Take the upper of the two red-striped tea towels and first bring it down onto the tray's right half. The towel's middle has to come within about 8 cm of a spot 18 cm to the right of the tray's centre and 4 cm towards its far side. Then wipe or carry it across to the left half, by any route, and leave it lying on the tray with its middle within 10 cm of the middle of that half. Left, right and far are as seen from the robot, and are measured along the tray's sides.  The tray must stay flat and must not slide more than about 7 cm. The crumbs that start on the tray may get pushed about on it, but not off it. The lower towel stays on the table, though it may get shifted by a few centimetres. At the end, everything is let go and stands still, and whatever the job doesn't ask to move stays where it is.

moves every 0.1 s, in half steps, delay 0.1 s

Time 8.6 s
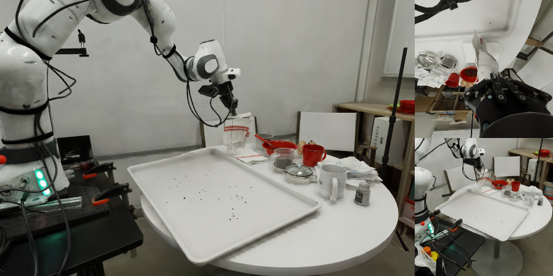C516 R529558541532592522455494589009e428451458

R433410456504494505491
R443440478
R453460494
R461470503
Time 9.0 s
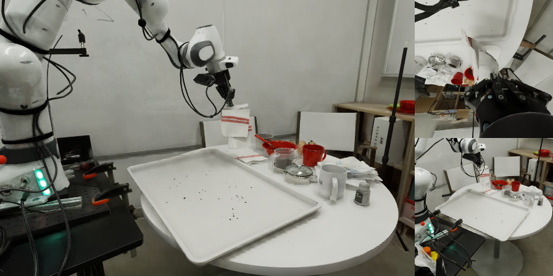C516 R524548533529593524454492589009e423441450

R468468506
R476466505
R487470502
R495480498
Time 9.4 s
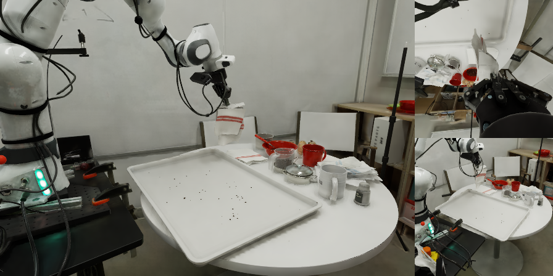C516 R520546534528593525453491588009e421439449

R501492497
R504502498
R505508502
R504506505
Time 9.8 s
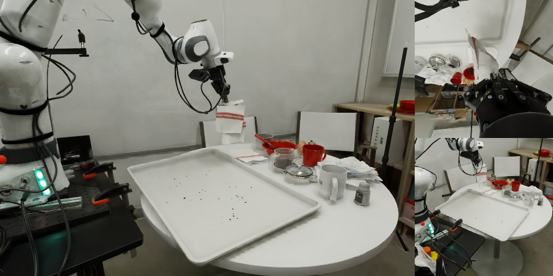C516 R519543533529592525453491588009e420437447

R505506506
R505504506
R505504506
R507504506
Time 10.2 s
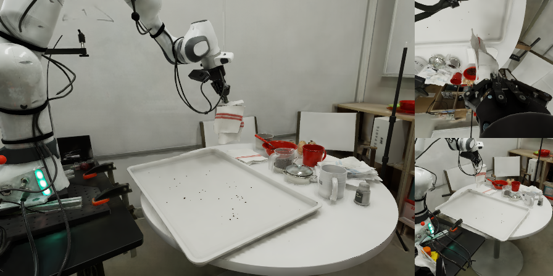C516 R519543533529592525453491588009e420437447

R507504506
R507502506
R507500506
R507498506
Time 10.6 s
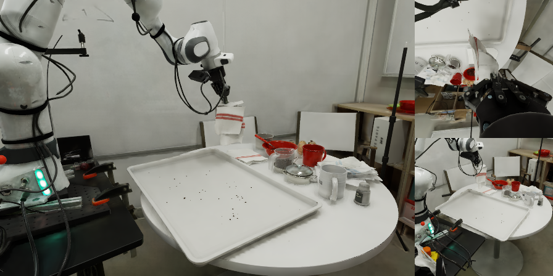C516 R519544533528593525453491588009e420437447

R504498505
R504498503
hold
hold
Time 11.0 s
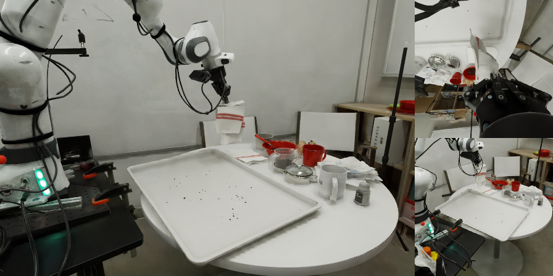C516 R520544534529592525453491588009e420437448

hold
hold
hold
hold
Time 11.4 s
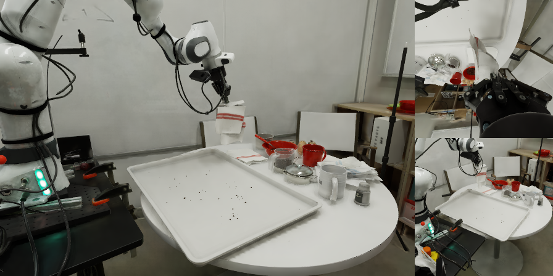C516 R520544534529592525453491588009e420437448

hold
hold
hold
R500500476
R502500453497498499491
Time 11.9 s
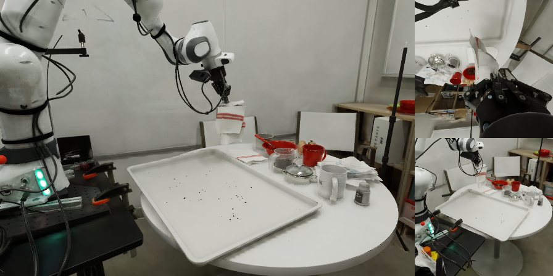C516 R520544534529592525453491588009e420437447

R503502403494496496491
R499500361489494496491
R492494324487494495491
R486488303486492493491
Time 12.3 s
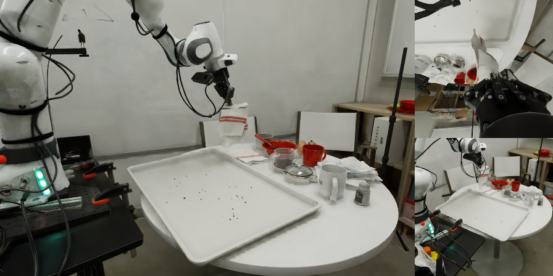C516 R523546523530593523451494587009e421436444

R480484293486492493491
R473486294484490494491
R471488294484490494491
R471488299484490494491
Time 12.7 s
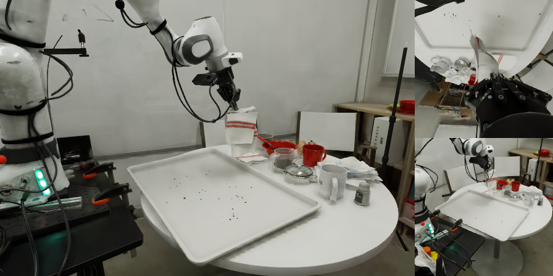C516 R526546495532593518448502585009e417430434

R478492303484488494491
R485494306484488494491
R500500312486492493491
R510504316488494493491
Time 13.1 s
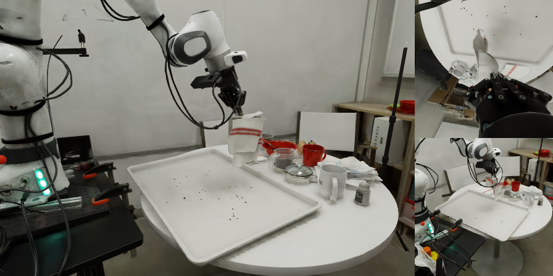C516 R527546465534593511444511582009e413425426

R526510322489496492491
R538516327489498492491
R552522334489498492491
R563528339487498491491
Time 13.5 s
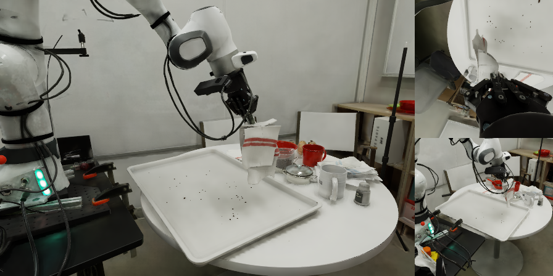C516 R533547437538592506443518580009e414425420

R568540357487498491491
R570548372487498491491
R551560412490498494491
R532566447493498494491
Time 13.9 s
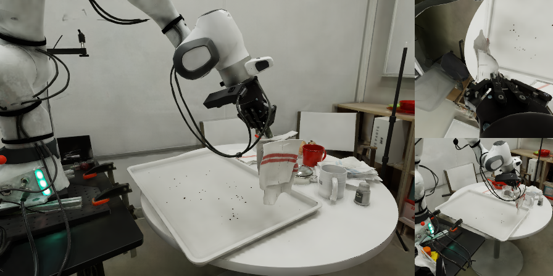C516 R541552414542591500444526579009e422429416

R502578499499498498491
R478586542505498502491
R455590574509498505491
R439588591510500506491
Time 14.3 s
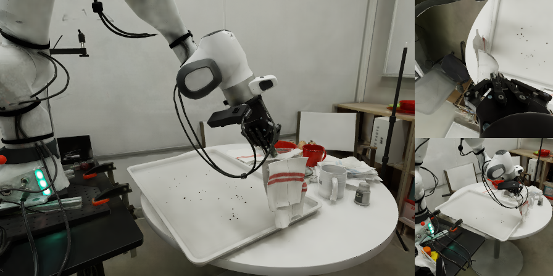C516 R542564412542591500444526578009e429434415

R426586597509500505491
R421582599509502505491
R418582603509504505491
R418582603510504506491
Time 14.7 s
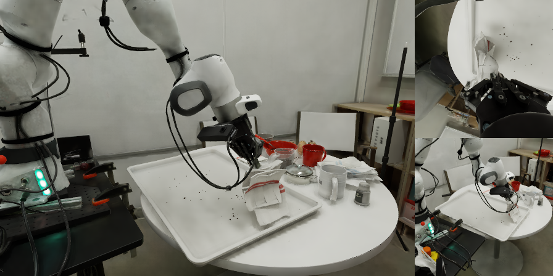C516 R533578427539592504441521578009e434439419

R419580600510504506491
R422580597509504505491
R434566580508504503491
R446554563508504503491
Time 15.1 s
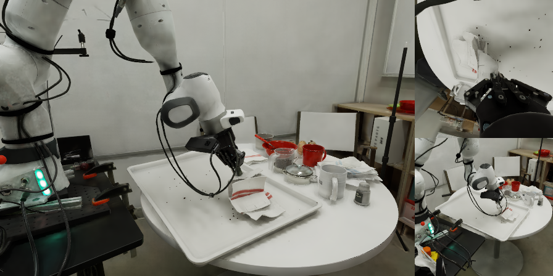C516 R521590442536593508441516579009e438443424

R464532537505504502491
R481512516503506501491
R489500505
R493494503
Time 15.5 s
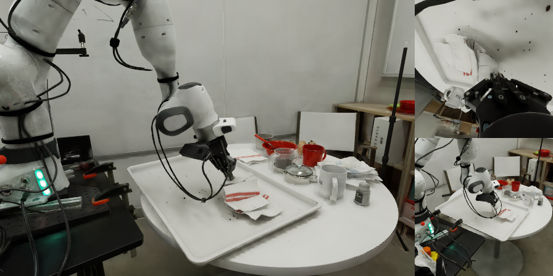C516 R517596448535593510441514579009e441447427

R493494503
R493494503
R494494501
R493494499
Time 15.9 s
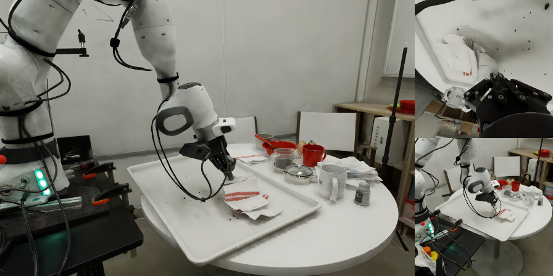C516 R517596449535593510442514580009e441447427

R494494496
R494494496
R496494495
R496494497
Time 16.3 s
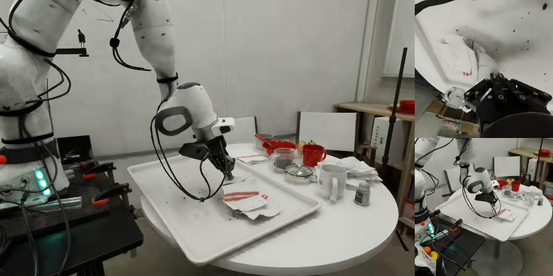C516 R516596449535593509443514581009e440447428

R497496499
hold
hold
hold
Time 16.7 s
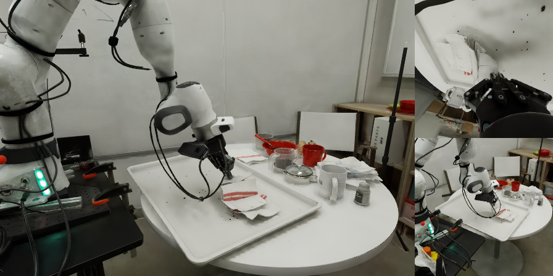C516 R516596448535593509443514581009e440446428

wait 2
R487504519503498501491
R475508536504498503491
R448512569505500506491
R426516597508500507491
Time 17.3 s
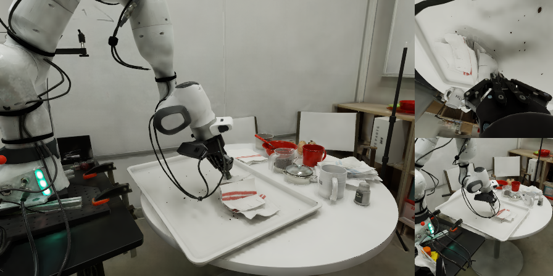C516 R514596450534593510442513580009e439446429

R411518620508500507491
R403518628510500506491
R402516626510500506491
R403516623510502506491
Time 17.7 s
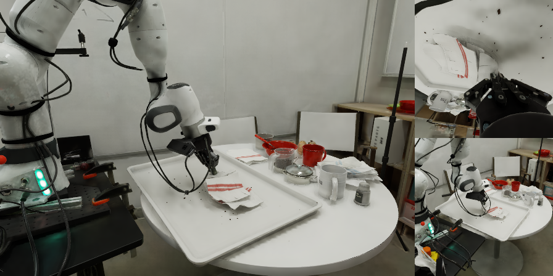C516 R501599467530594513441507580009e436446437

R406514620511502508491
R408514619511502508491
R409514621511502508491
R409516621510502506491
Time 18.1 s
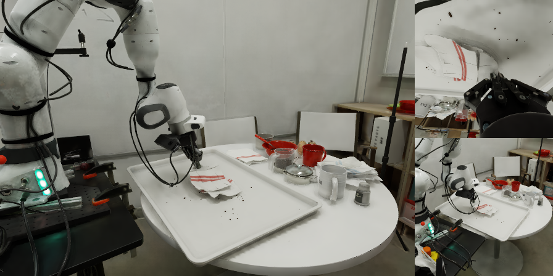C516 R486600486526595518441501581009e432446446

R411518620510502506491
R413520621510502506491
R432522601509502505491
R452522585508502503491
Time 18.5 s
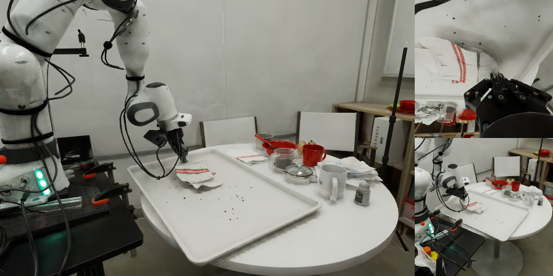C516 R470601503522595522441495580009e426446454

R479520554505504502491
R499518531
R511516519
R513516514
